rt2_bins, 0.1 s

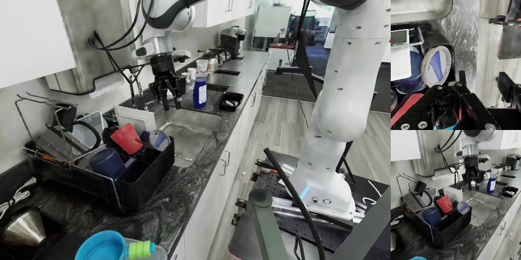R 480 142 432, -31 15 -94, -95 -6 31, 46. Camera 94 670 741, 42 -74 -53, -87 -49 0

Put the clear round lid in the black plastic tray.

0 134 133 124 128 128 128 122
